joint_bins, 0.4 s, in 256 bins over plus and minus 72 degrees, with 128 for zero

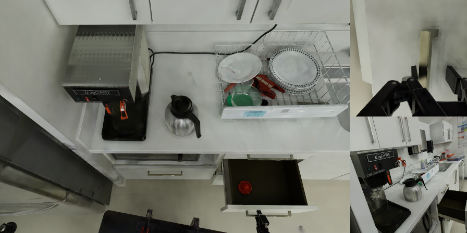R joints -109 87 32 -96 50 151 -71, 302 -432 -266, 84 14 -52, 52 8 85, 46. Camera 168 -31 1023, 45 8 -89, 15 -99 -1

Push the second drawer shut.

140 131 131 134 139 132 125 132
